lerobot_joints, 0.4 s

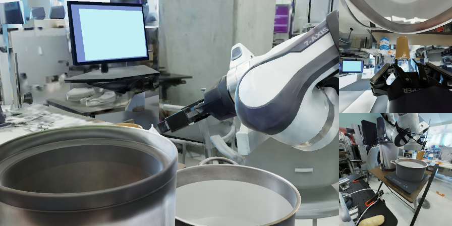R joints -49 42 45 -112 -1 201 -35, 798 -107 284, 86 9 -50, -12 99 -2, 51. Camera 298 485 513, 63 -74 -26, -76 -65 0
{"j1.pos": -48.7, "j2.pos": 42.4, "j3.pos": 45.4, "j4.pos": -111.6, "j5.pos": -0.6, "j6.pos": 200.8, "j7.pos": -34.8, "grip.pos": 58}

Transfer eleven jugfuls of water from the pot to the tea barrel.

{"j1.pos": -51.5, "j2.pos": 37.4, "j3.pos": 46.9, "j4.pos": -117.5, "j5.pos": 0.0, "j6.pos": 199.3, "j7.pos": -32.5, "grip.pos": 58}
